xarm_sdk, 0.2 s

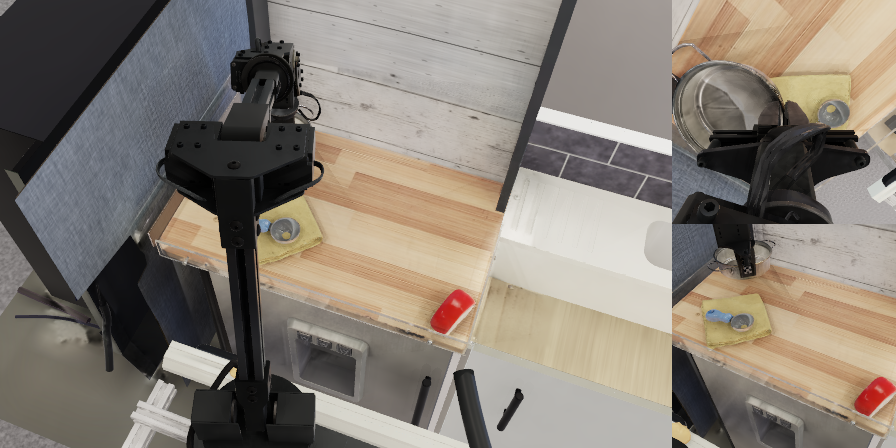R 313 107 77, -2 -1 -100, -75 -66 2, 6. Camera -177 -145 747, 53 20 -83, 36 -93 0
arm.set_servo_cartesian([313.1, 106.8, 76.7, 179.0, 0.3, -48.8])
arm.set_gripper_position(86)

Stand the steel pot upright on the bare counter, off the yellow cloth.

arm.set_servo_cartesian([319.8, 62.9, 76.1, 179.4, 0.3, -74.4])
arm.set_gripper_position(0)
